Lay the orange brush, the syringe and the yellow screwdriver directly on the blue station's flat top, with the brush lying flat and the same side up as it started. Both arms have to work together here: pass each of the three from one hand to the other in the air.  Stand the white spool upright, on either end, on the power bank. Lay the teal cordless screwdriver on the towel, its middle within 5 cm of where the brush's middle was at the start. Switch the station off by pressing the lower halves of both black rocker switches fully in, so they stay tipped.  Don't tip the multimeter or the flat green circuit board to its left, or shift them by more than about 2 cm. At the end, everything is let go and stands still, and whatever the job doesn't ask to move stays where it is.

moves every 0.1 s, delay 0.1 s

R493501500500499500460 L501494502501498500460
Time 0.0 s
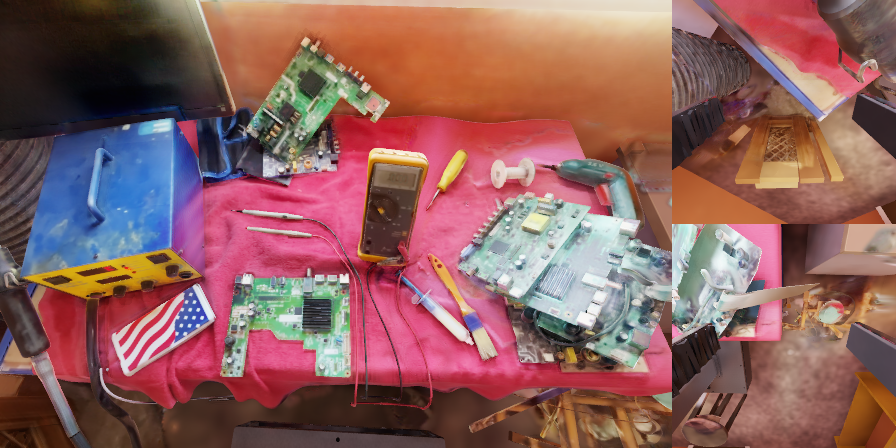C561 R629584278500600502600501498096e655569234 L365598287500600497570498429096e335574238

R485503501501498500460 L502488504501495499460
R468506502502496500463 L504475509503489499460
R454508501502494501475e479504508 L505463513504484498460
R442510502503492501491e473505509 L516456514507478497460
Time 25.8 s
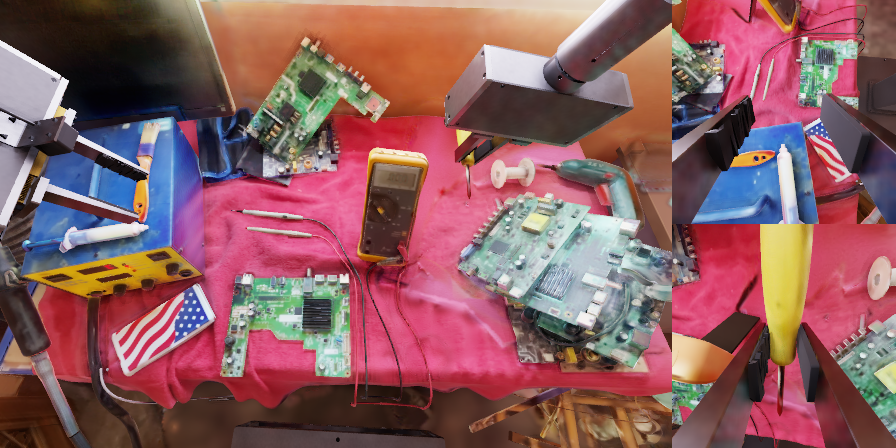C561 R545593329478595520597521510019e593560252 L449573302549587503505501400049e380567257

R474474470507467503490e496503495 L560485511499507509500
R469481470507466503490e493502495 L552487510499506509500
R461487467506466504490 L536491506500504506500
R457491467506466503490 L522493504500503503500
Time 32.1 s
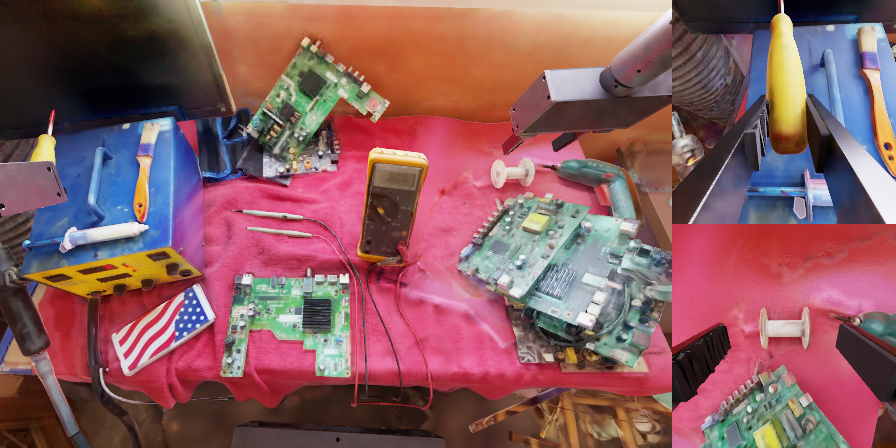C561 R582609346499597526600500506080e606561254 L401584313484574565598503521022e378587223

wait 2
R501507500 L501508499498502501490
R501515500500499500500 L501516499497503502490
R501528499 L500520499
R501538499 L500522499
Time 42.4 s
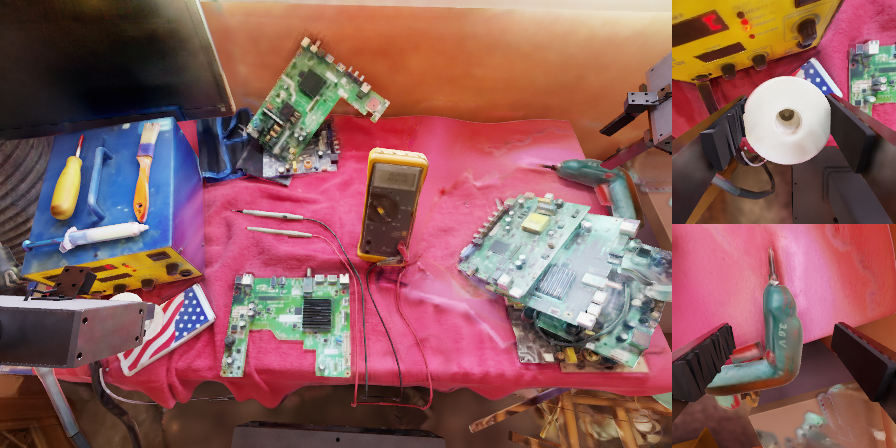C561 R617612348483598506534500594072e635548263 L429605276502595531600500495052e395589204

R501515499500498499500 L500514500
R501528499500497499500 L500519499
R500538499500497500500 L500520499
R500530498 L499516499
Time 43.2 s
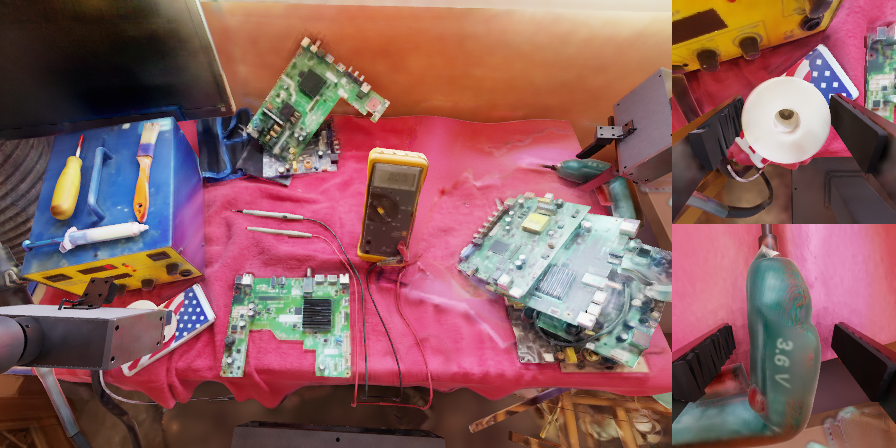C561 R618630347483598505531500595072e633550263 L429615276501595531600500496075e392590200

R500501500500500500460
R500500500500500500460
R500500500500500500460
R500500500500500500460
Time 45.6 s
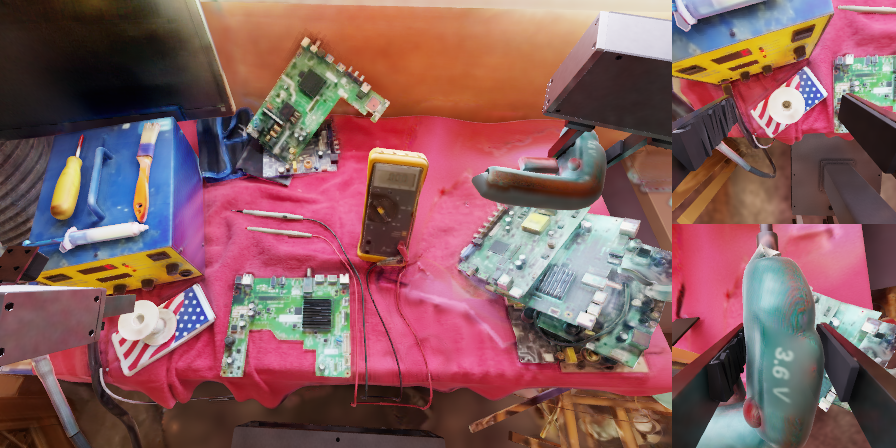C561 R571583314508598516589500455047e592561250 L429589275502595531600500496075e404584215

R467504461500534500490
R471506464500534500490
R474508465500534500490
R475517459499533501490
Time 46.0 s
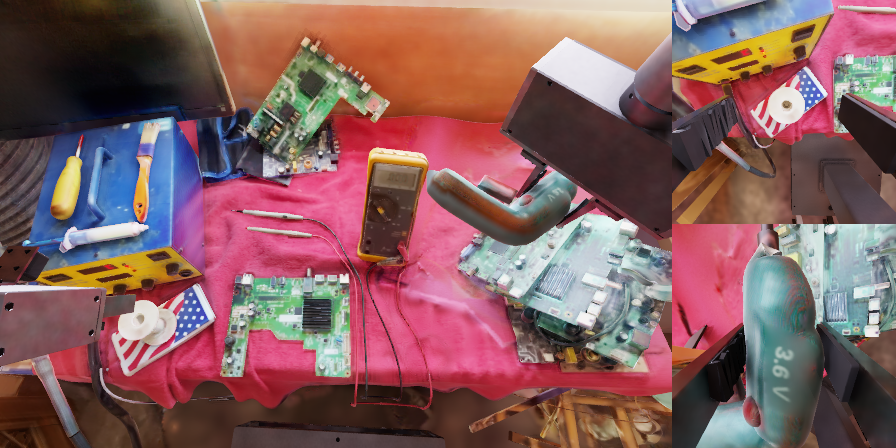C561 R558585299515598510553500415047e576564238 L429589275502595531600500496075e404584216

R474525453499533501490
R482536456500533500490
R491543461500533500490
R496541467499530500490e500516467
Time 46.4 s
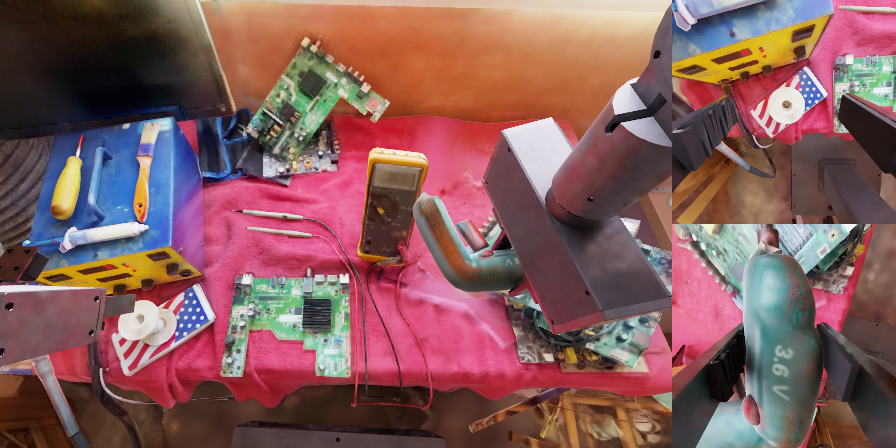C561 R550600281517598501504501400047e566569223 L429589275502595531600500496075e404584216

R498537473499526500490e505514475
R501525483500517500490
R500515488499510500490
R500507495500505500490
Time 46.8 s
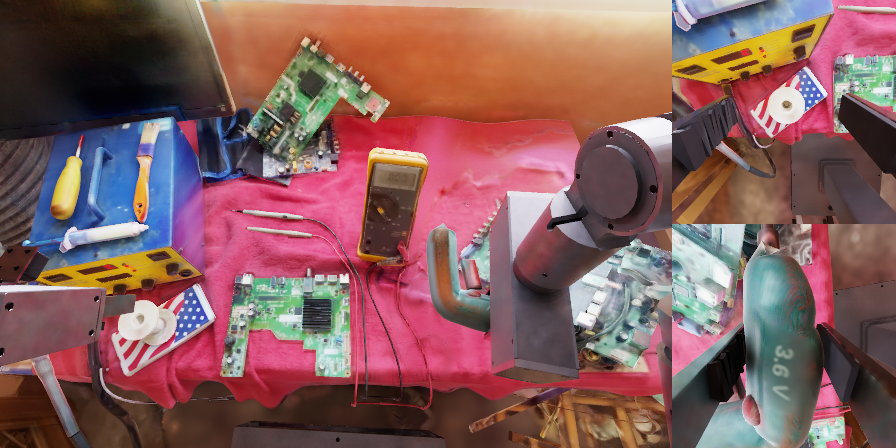C561 R550611273517598496476500403047e566573213 L429589275502595531600500496075e404584216

R500502499e504502502
Re504502504
hold
hold
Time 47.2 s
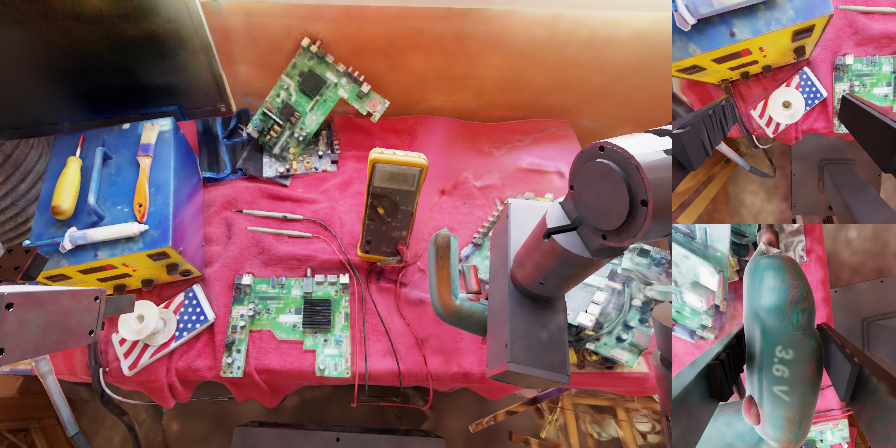C561 R550612273517598496475500403047e567574212 L429589275502595531600500496075e404584216

hold
R499507500
R499514499
R500526498
R501535499e515511495
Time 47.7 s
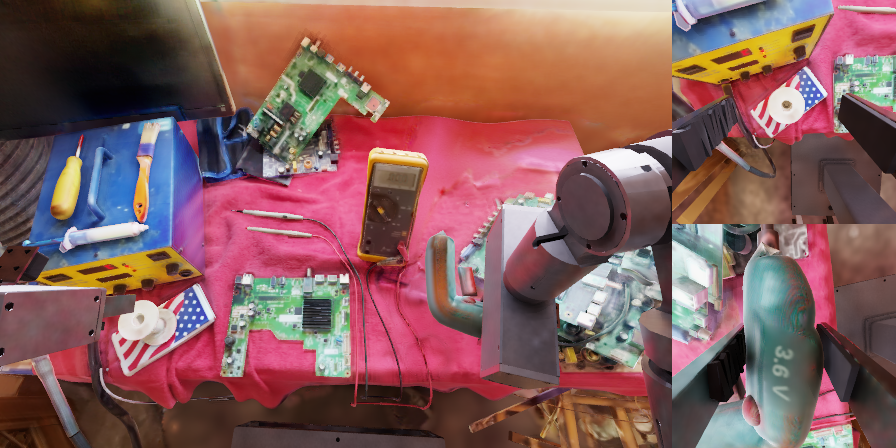C561 R549618273517599496475501403047e568576211 L429589275502595531600500496075e404584216

R501528498e515509500
R502519500
R501513500
R500510499
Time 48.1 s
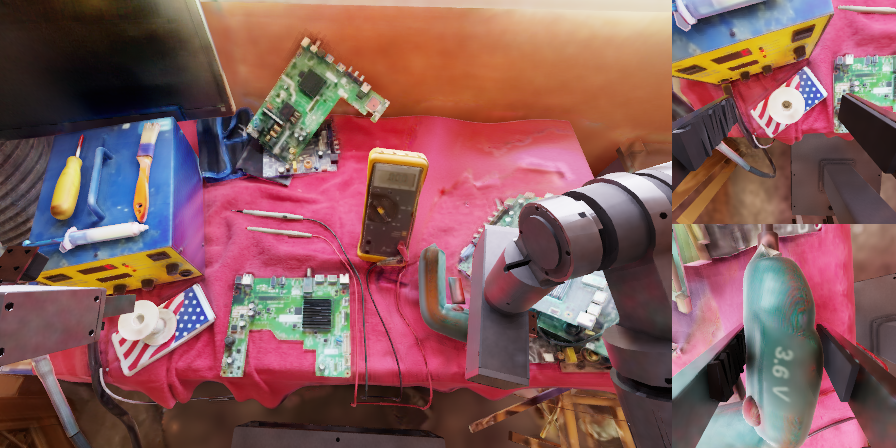C561 R549627273517599496475500403047e572578210 L429589275502595531600500496075e404584216

R500505499499500500522
R500501500499500500522e506502505
R500500501500500500514e506502504
hold
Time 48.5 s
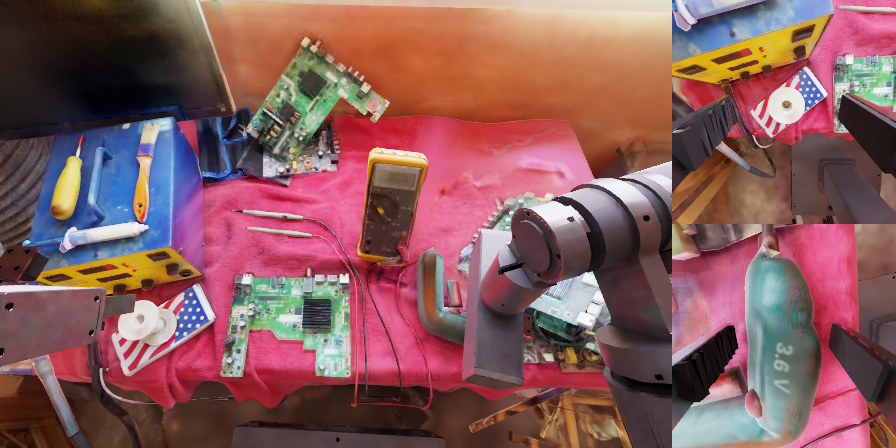C561 R549628273517598495475500403069e573579210 L429589275502595531600500496075e404584216

hold
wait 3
R500494500
R500487500
R499472500
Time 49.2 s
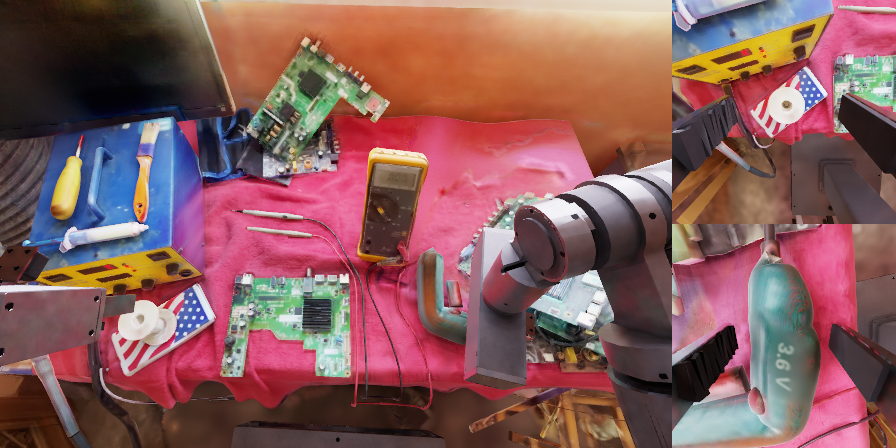C561 R549626272517598495475500403069e573578212 L429589275502595531600500496075e404584216

R498460501
R498456502
R498456502e498490523
R498468502e501493519
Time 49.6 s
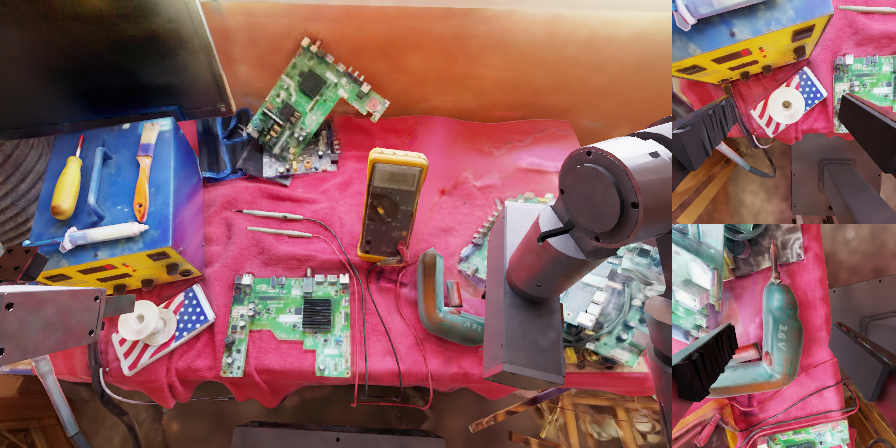C561 R549608272517598495475499403069e571575217 L429589275502595531600500496075e404584216

R501481503
R500491501
R500498501
hold
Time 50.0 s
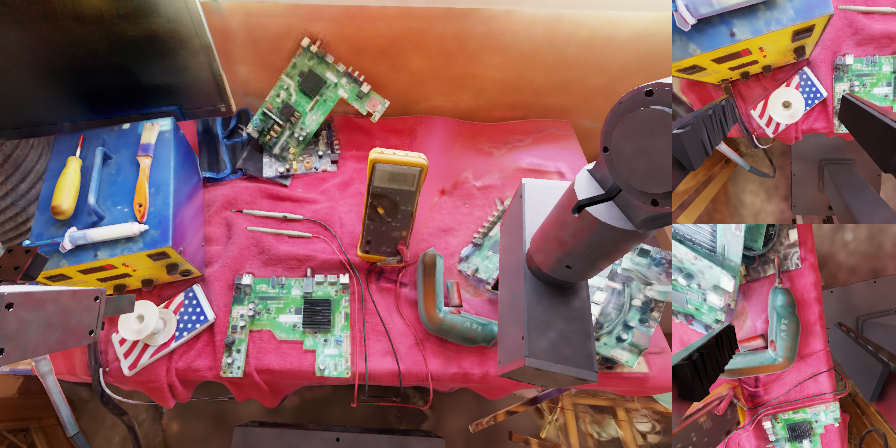C561 R549603273517598495475500403069e571573221 L429589275502595531600500496075e404584216

hold
hold
hold
hold
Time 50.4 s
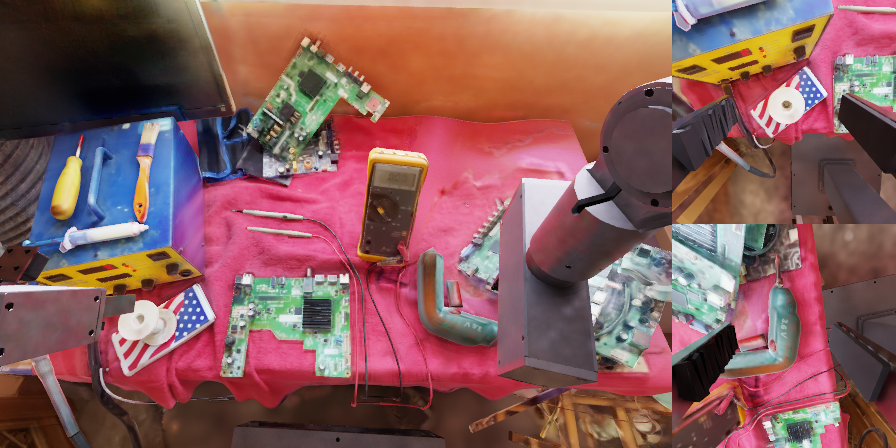C561 R549603273517598495475500403069e571573221 L429589275502595531600500496075e404584216

hold
hold
hold
hold
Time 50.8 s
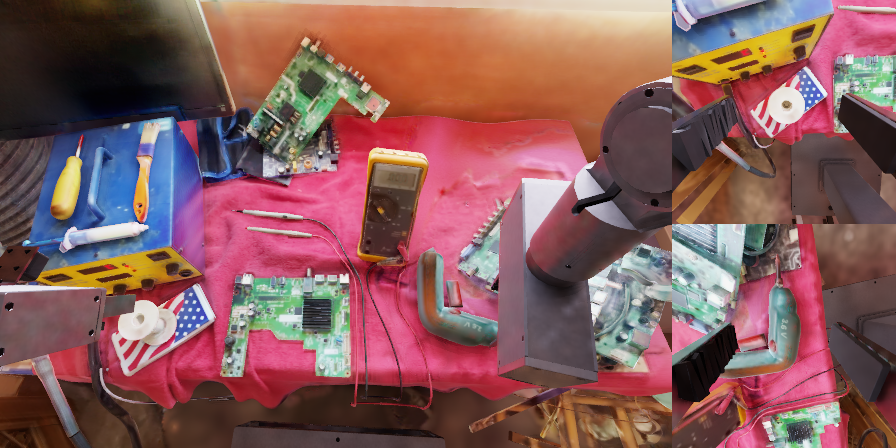C561 R549603273517598495475500403069e571573221 L429589275502595531600500496075e404584216

hold
hold
hold
hold
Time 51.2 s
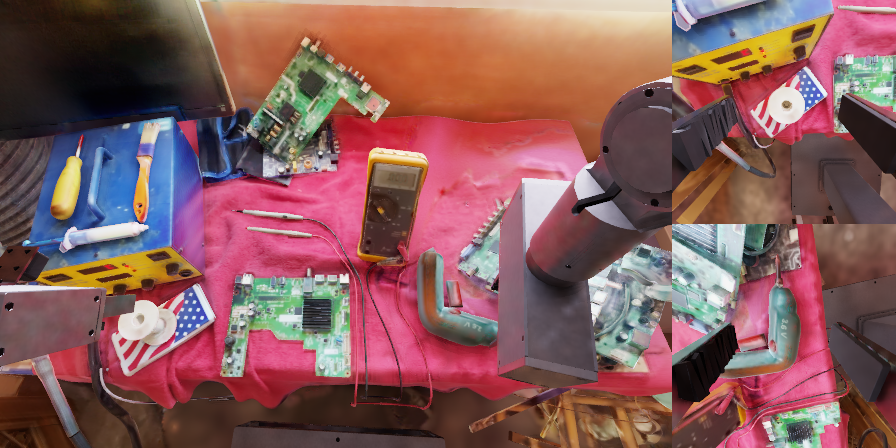C561 R549603273517598495475500403069e571573221 L429589275502595531600500496075e404584216

done
